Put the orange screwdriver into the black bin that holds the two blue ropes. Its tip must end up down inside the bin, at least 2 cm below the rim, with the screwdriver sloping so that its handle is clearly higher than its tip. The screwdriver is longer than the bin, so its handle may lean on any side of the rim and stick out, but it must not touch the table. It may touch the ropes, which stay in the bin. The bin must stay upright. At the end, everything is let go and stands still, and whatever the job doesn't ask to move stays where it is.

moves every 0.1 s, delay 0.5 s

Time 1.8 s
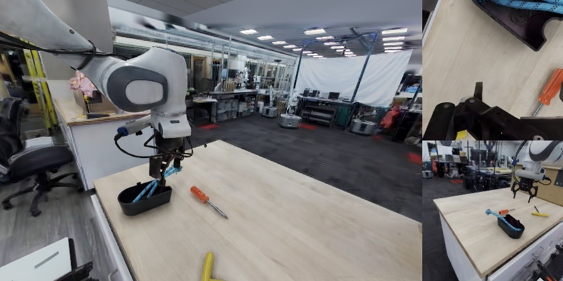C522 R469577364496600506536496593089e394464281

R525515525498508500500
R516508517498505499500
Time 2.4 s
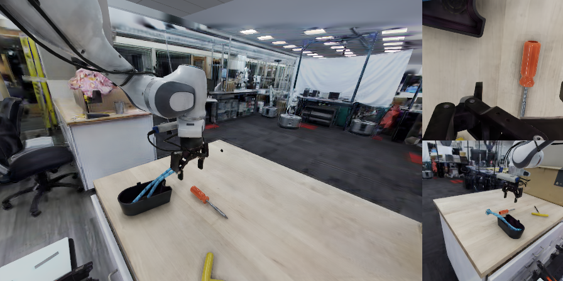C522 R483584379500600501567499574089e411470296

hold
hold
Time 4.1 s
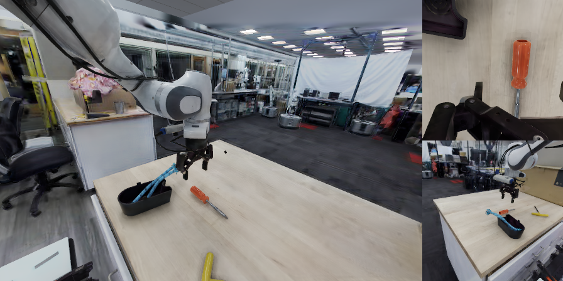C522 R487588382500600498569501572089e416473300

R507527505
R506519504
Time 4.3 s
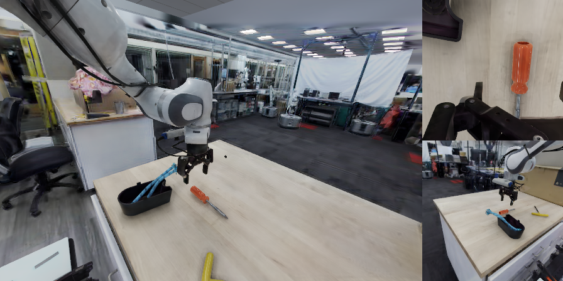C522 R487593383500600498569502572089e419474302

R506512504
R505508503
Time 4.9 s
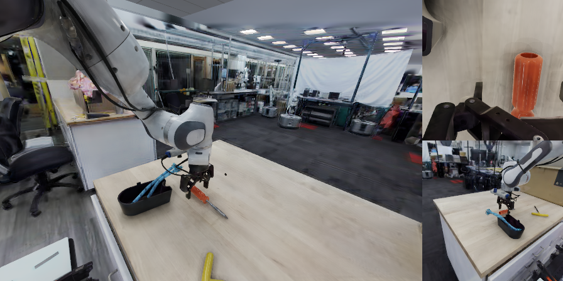C522 R488611385499600498569502573089e426481309

R504501502
R503501501
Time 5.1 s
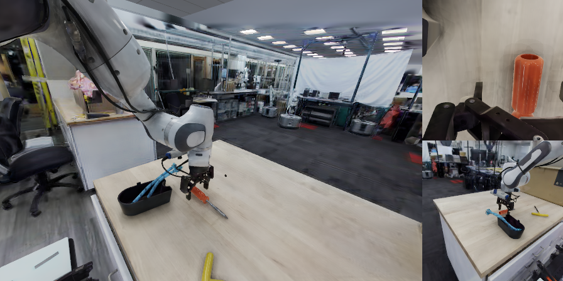C522 R488612385499600498569502573089e426481309

hold
hold
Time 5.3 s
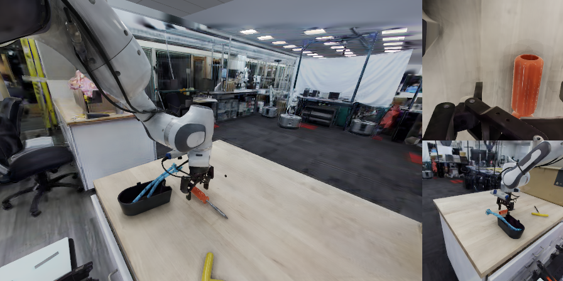C522 R489612385499600498569502573089e426481309

hold
R498500498
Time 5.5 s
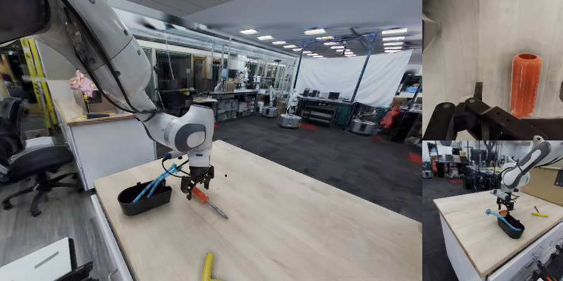C522 R489612385499600499569501573089e426481309

R498500498
R498500498
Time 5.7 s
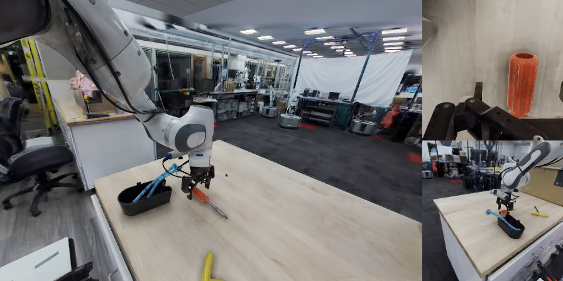C522 R490612386500600499569500573089e426482310

R499499498
R499499499
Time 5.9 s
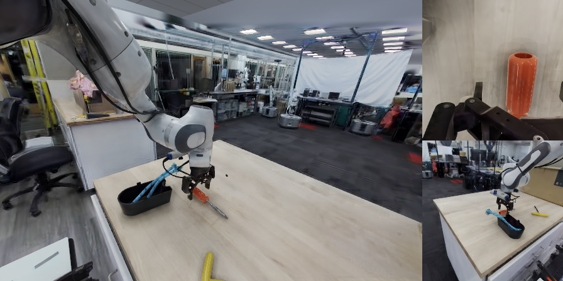C522 R490612386501600500569500573089e426482310

R499498499
R499498499
R499498499500500500460
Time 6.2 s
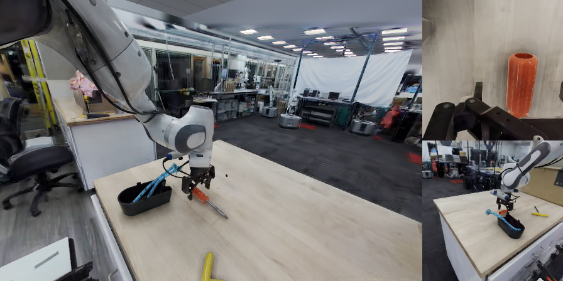C522 R490612386501600500569500573089e426482310

R499498499500500500460
R499498499500500500460
R499498499500500500460
R500498499500500500460
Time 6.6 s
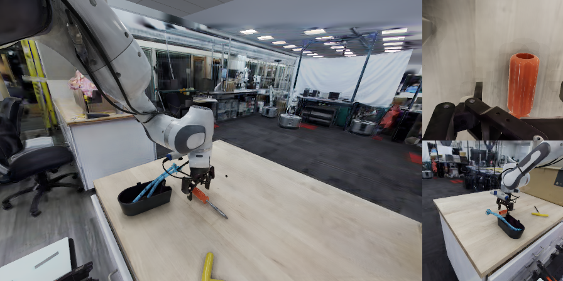C522 R490612386501600500569500573089e426482310

R500499499500500500460
R500499499500500500460
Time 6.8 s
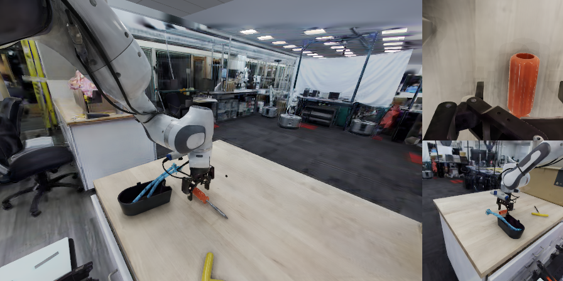C522 R490612386500600500569500573081e426482310

R500500500500500500464
R500500500500500500473
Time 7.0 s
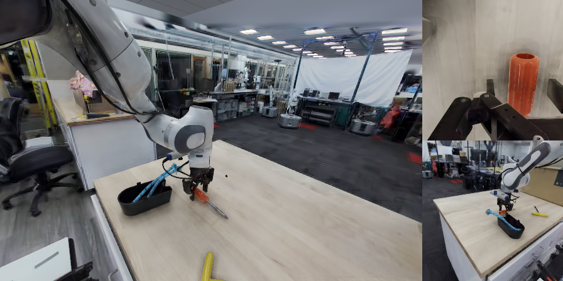C522 R490612386501600500569500573061e426482310

R500500500500500500473
R500500500500500500473
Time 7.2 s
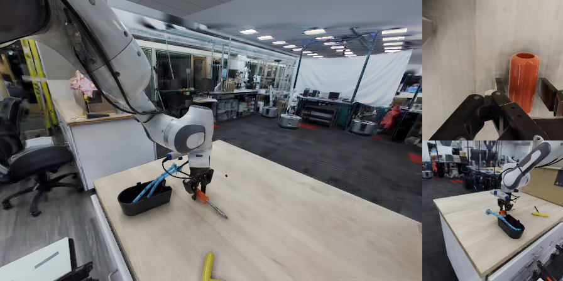C522 R490612386501600500569500573041e426481309

hold
hold
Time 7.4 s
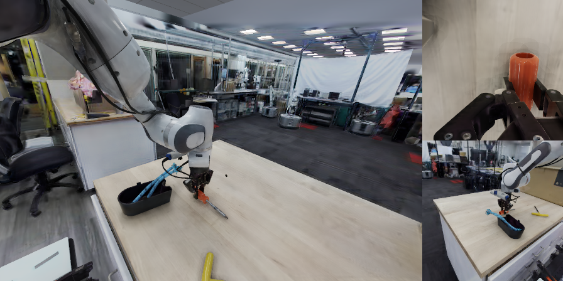C522 R490612386501600500569500573027e426481309

hold
hold
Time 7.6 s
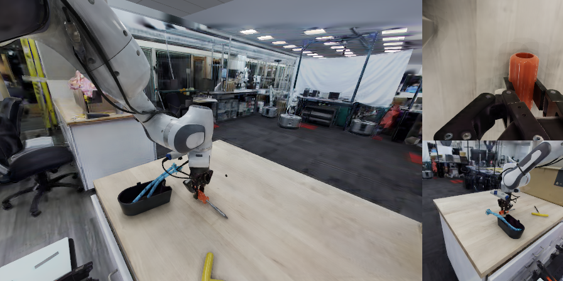C522 R490612385501600500569500573027e426481309

R499493500
R498485499
R491471497500499500490
R483459495500497501490
R467450489500489502490
R453446486501481504490
R442451482502474505490
R437457479502470506490
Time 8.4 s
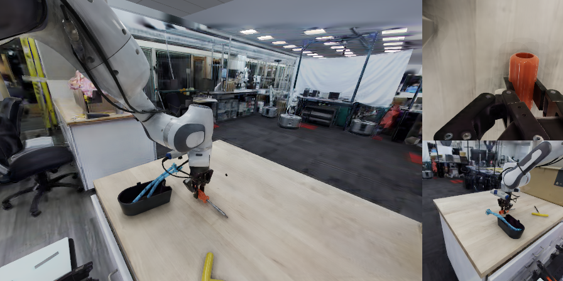C522 R490610386501600500569499573027e425481309

R437467477502467506490
R438473477502466507490
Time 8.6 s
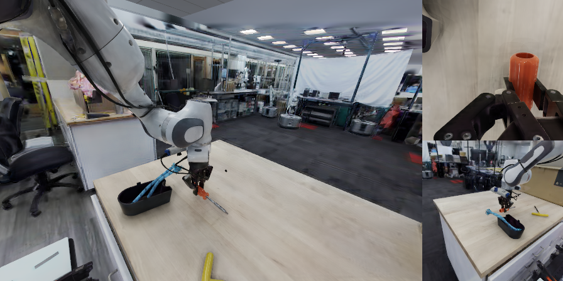C522 R489605385502600500568499574027e423478307

R440478478502465507490
R442481480502465507490
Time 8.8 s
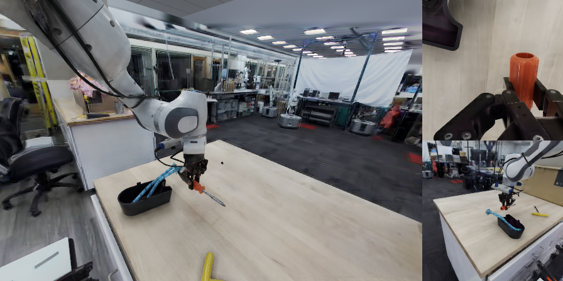C522 R483598384501600500560499580027e417474303

R441483481501465507490
R439484482501465506490
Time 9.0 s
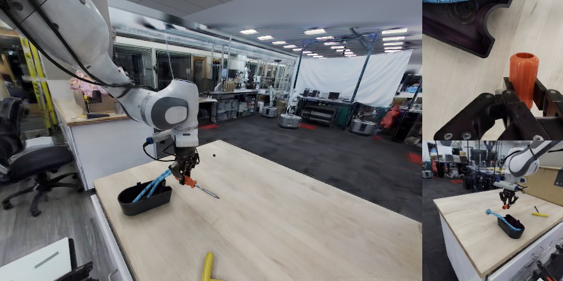C522 R474592382499600501548499588027e411470298

R435487482501465506490
R432489481501466506490
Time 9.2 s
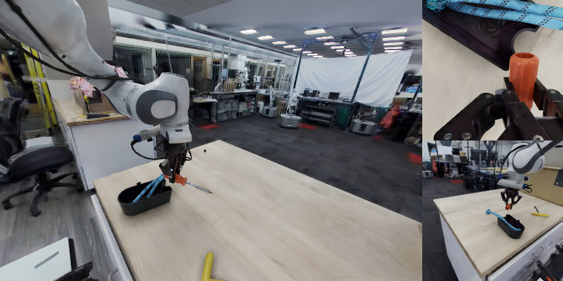C522 R466589379496600501532500595027e405467293

R437492482501471506490
R445495484501476505490
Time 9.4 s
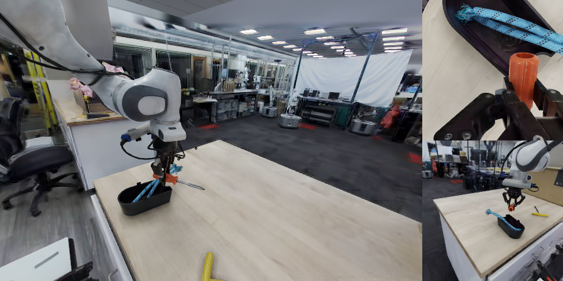C522 R458587375493600500515501599027e400466289

R459496488501483504490
R469497492501488503490
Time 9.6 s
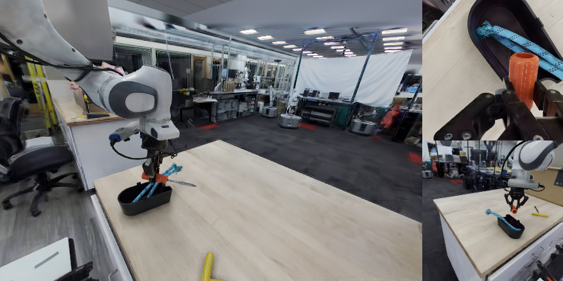C522 R449585373491600499498501600027e395465286

R481496497501493503490
R488495501501495502490
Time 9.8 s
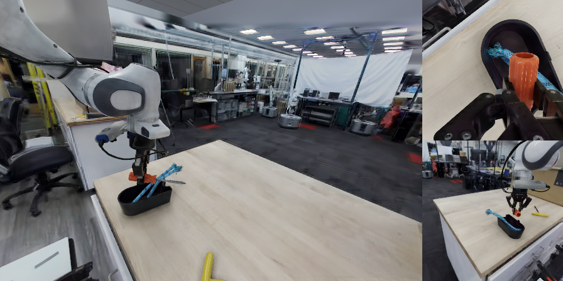C522 R437585369488599496478501598027e389464281

R492494503501497502490
R494493505501498502490
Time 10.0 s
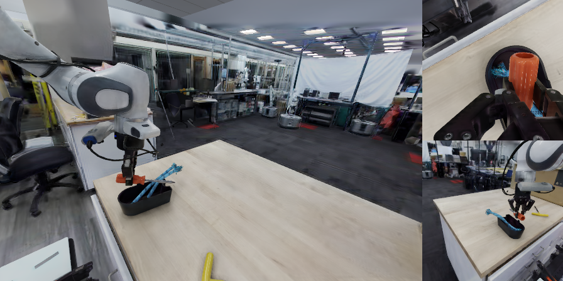C522 R430585366487599494469501595027e386464278

R494493505501498502490
R494493505501498503490
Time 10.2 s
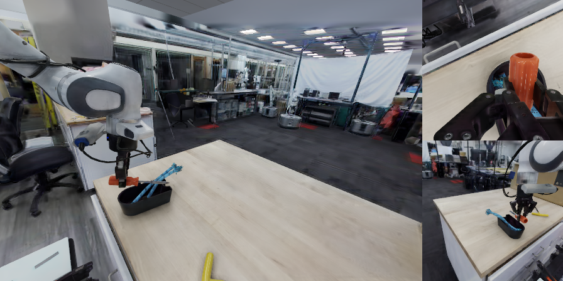C522 R428585365487599494465502594027e384464277

R495494505501498502490
R498495504
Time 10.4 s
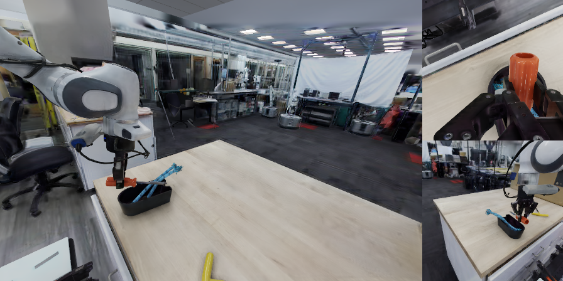C522 R427585364487599494465502594027e384464276

R501496504
R502498502
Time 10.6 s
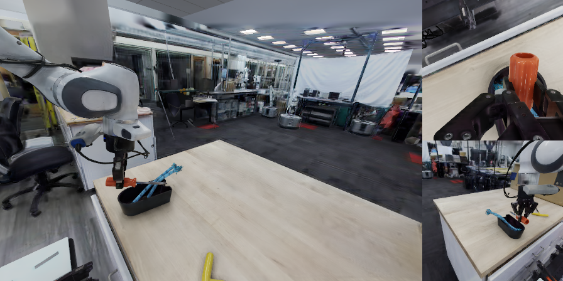C522 R427585364487599494464501593027e384464276

R502499501
hold
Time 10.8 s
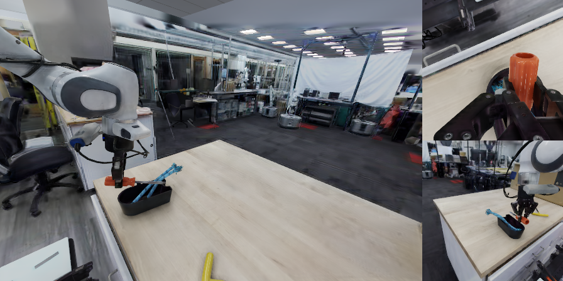C522 R426585365486599494464501593027e383464276

hold
hold
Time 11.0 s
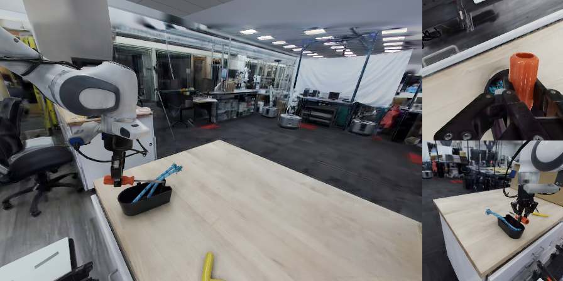C522 R425584365486599494463500593027e383464275

R500502501
hold
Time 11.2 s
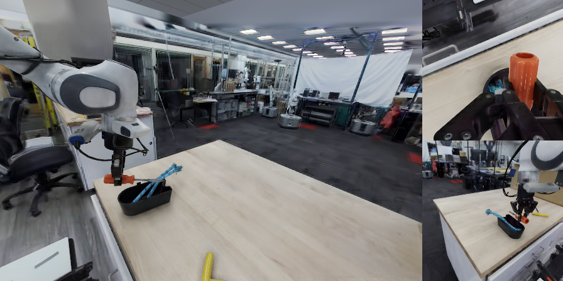C522 R425584365486599495463500593027e383464275

hold
hold
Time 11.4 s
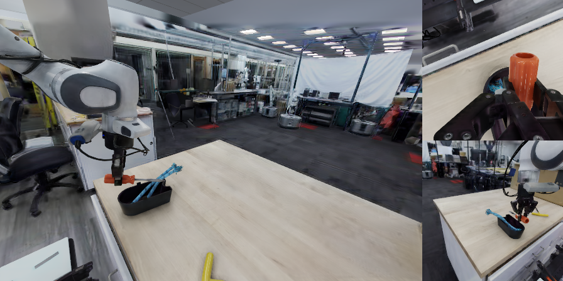C522 R426583365486599495463500593027e383464276

hold
hold
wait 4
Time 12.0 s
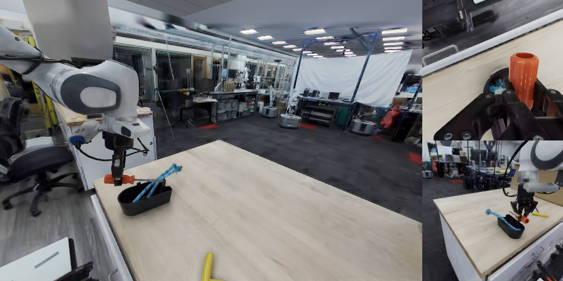C522 R425584365486599494463500593027e383464276

hold
R500505500500502501490
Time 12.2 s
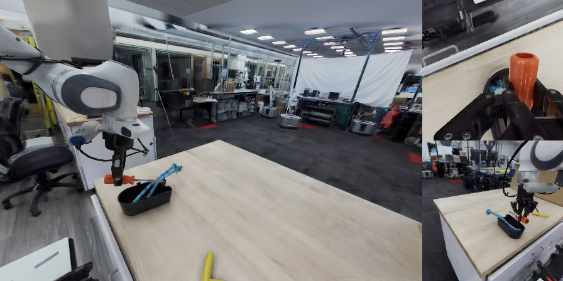C522 R425584365485599494463500593027e383464276

R500509501499503502490
R499516501498504506490
R499522501497505509490
R500525502496504511490
R501526502496502513490
R501523502496501511490
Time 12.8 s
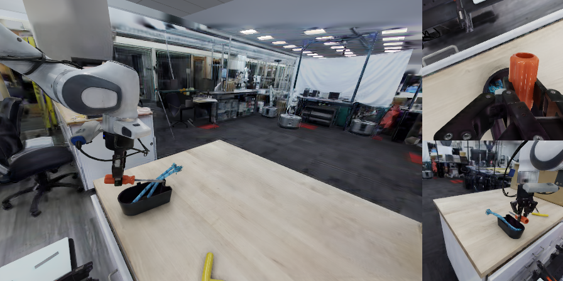C522 R425584365485599494463500593027e384464276

R501520502497500510490
R500513501498500507490
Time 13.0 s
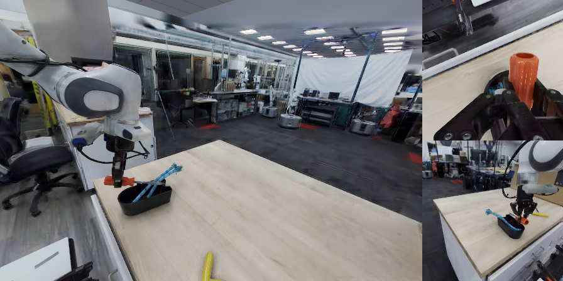C522 R425586365482598493465500594027e385464278

R499508500499500504490
R499503499
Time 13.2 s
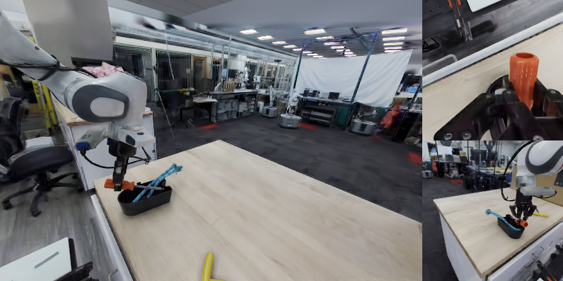C522 R425591365476597492467500594027e389464282

hold
R499498498
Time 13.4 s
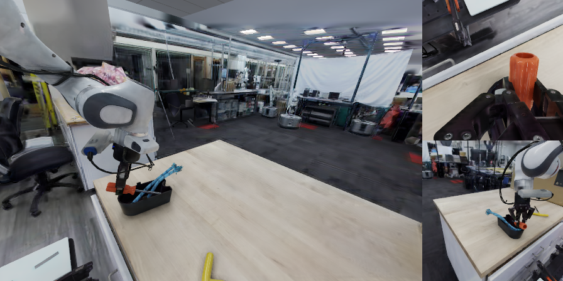C522 R425594365472596491467500595027e392465285

R499498498
R499498498
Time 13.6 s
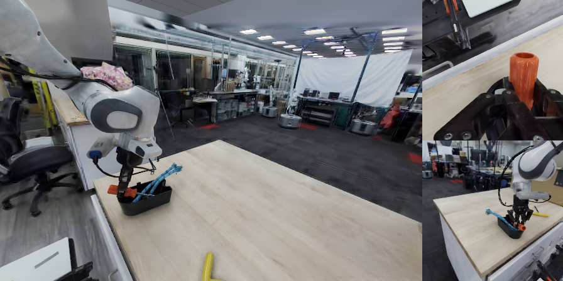C522 R425596366469595490468500595027e395465288

R499498498
R498498499
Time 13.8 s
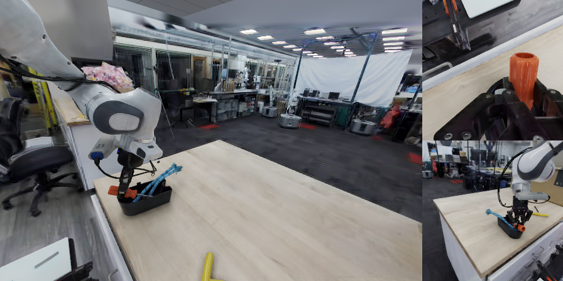C522 R425597366469594489468500595027e396465289

R498499499
R498499500
hold
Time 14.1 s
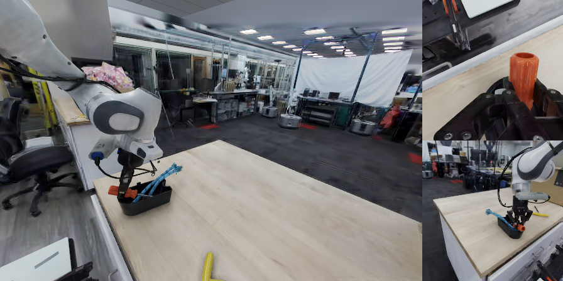C522 R425597366468594490468500595027e396465289

hold
hold
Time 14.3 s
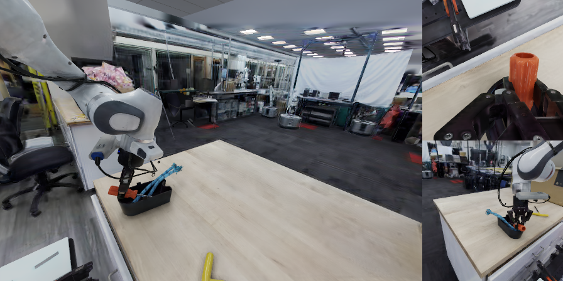C522 R425597366468594489468500595027e396465289

hold
R500499499500500500518
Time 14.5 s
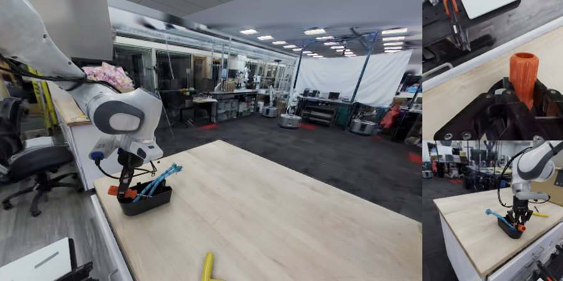C522 R425597366468594489467500595027e396465289

R500499499500500500518
R500500499500500500518
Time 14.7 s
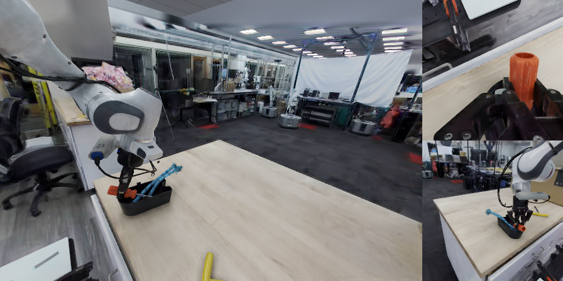C522 R425597366468594489467500594027e396465289

R500500499500500500510
hold
R500502499
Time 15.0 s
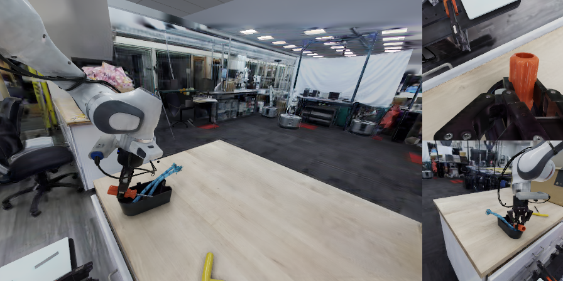C522 R425597366468594489467500594027e396465289

R500502499
R500502499
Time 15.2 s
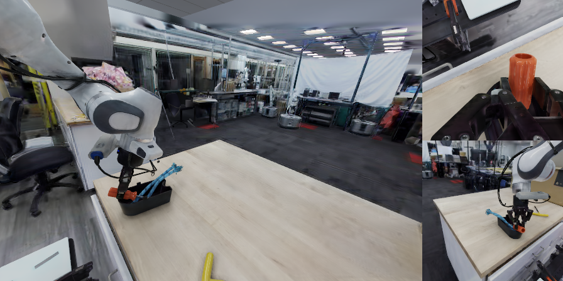C522 R425596366468594489467500594039e396465288

R500502499
R500502499
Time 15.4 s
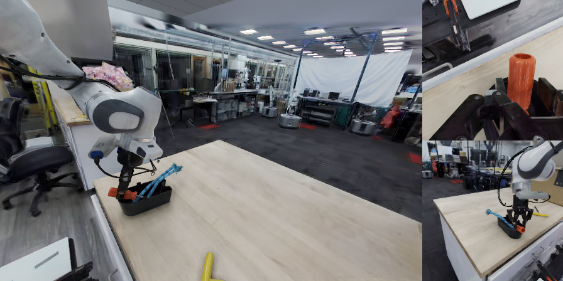C522 R425596366468594489467499594045e396465288

R500502499
hold
R502495501
R504489502
R507474503
R509459504
R509448504500500500540
R508443503500500499540
R506449501500500498540
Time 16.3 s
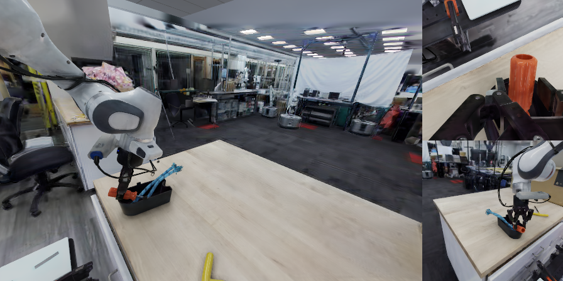C522 R425596365468594489467500595045e396465288

R504456500499500498532
R503469498499501498523
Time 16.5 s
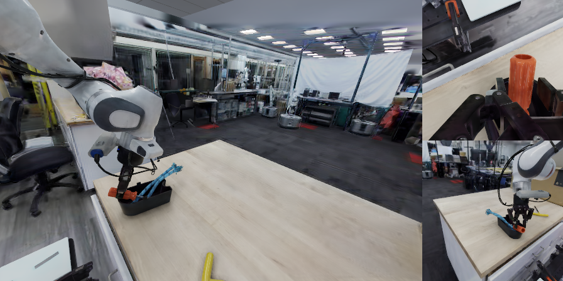C522 R425592366467594489467500595045e395465287

R504479498498501498513
R505488499498502498500
